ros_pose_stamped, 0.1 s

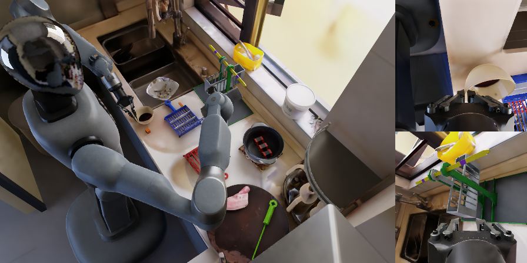R 554 -26 451, 41 65 -64, 10 -73 -68, 34. L 236 166 259, 10 -74 -66, 99 0 16, 6. Camera 57 -670 1413, 29 45 -84, 84 -54 0
right_pose: {position: {x: 0.5541, y: -0.0258, z: 0.4507}, orientation: {x: -0.905, y: 0.032, z: -0.211, w: 0.369}}
right_gripper: {position: 0.0342}
left_pose: {position: {x: 0.2363, y: 0.1655, z: 0.2590}, orientation: {x: 0.667, y: 0.621, z: -0.236, w: 0.337}}
left_gripper: {position: 0.0064}

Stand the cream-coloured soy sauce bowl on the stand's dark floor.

right_pose: {position: {x: 0.5541, y: -0.0258, z: 0.4506}, orientation: {x: -0.905, y: 0.032, z: -0.212, w: 0.368}}
right_gripper: {position: 0.0335}
left_pose: {position: {x: 0.2592, y: 0.1676, z: 0.2792}, orientation: {x: 0.650, y: 0.639, z: -0.227, w: 0.343}}
left_gripper: {position: 0.0000}
